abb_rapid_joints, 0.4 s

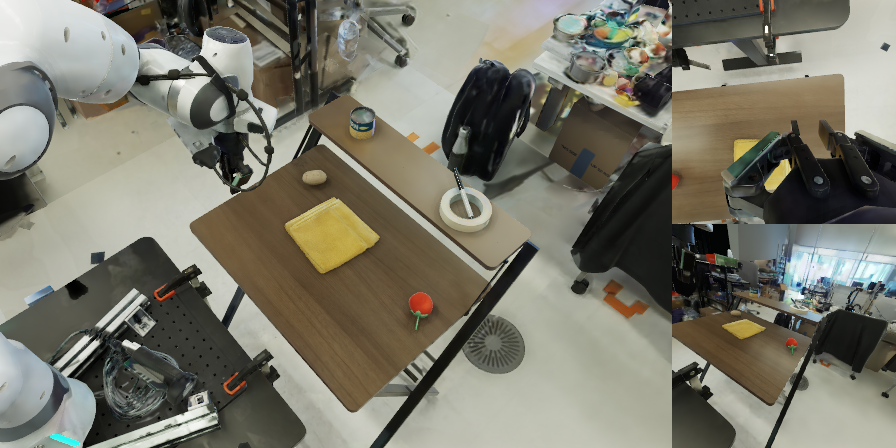R joints 8 18 12 -121 -1 131 23, 501 195 232, -16 0 -99, 4 100 0, 32. Camera 217 -528 1094, 37 47 -80, 78 -62 0
MoveAbsJ [8.5,18.1,11.9,-121.1,-1.1,130.5,22.9], vmax, fine, tool0;
g_MoveTo 31.9;

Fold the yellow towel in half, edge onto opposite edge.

MoveAbsJ [10.4,29.1,9.0,-110.5,-7.2,131.8,26.5], vmax, fine, tool0;
g_MoveTo 32.5;
